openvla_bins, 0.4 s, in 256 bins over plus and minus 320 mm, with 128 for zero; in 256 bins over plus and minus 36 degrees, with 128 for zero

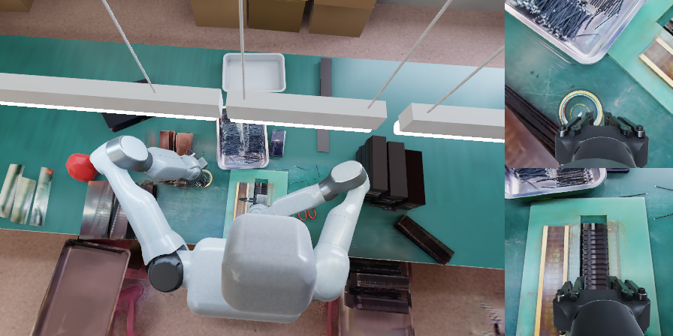R 36 188 1336, 2 2 100, 100 7 -2, 40. L -229 67 1389, 12 21 97, 65 72 -24, 18. Camera 1386, 1 -32 -95

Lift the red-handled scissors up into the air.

128 128 128 128 128 128 113 128 127 125 129 128 129 80
